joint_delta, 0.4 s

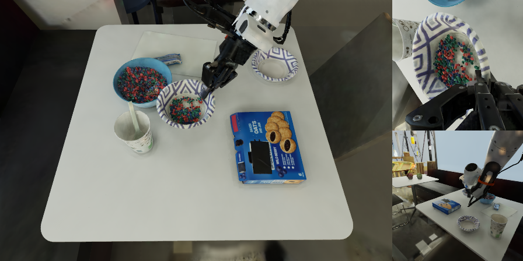R joints 37 57 -49 -111 1 172 -20, 684 -181 106, 31 -57 -76, -37 66 -65, 7. Camera 1027 -247 580, -45 5 -89, 13 99 0

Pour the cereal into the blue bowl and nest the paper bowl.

R498504501506501502502501
